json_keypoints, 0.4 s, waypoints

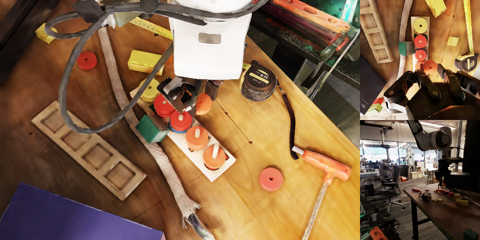R 562 54 88, 2 1 -100, -99 13 -2, 35. Camera 780 204 537, -34 -30 -89, -67 75 1
{"arm": {"points": [559.9, 52.3, 208.2, 589.7, 50.0, 88.8, 535.0, 57.3, 87.7]}}

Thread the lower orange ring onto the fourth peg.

{"arm": {"points": [587.9, 71.5, 204.1, 597.5, 70.1, 84.0, 577.6, 72.4, 84.1]}}
